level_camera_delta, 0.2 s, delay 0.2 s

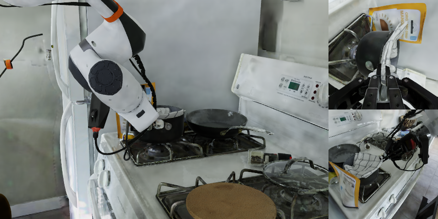R -58 273 982, 16 46 87, 9 -89 45, 10. Camera 417, 0 26 97, 100 0 0

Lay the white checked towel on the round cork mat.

R511386525500499500490
